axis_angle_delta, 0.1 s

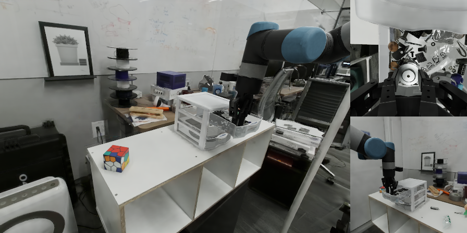R 553 -37 145, 0 7 -100, 2 -100 -7, 33. Camera 288 477 375, 70 -60 -39, -63 -77 7

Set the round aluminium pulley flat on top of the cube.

position: 0.0 0.0 -0.2; gripper: 0.0
